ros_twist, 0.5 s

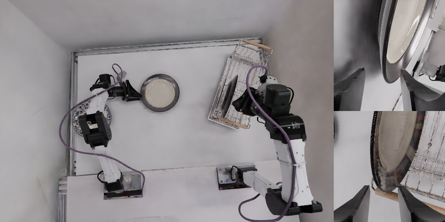R 334 -257 298, 59 12 -80, -21 -93 -30, 31. L 464 198 39, 11 -89 -44, 8 -44 90, 37. Camera 194 55 1031, 17 -1 -98, -7 -100 0

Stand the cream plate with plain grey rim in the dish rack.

right_twist: {linear: {x: 0.000, y: 0.000, z: 0.000}, angular: {x: 0.00, y: 0.00, z: 0.00}}
right_gripper: {position: 0.031}
left_twist: {linear: {x: 0.004, y: -0.040, z: -0.016}, angular: {x: -0.01, y: 0.01, z: 0.01}}
left_gripper: {position: 0.028}
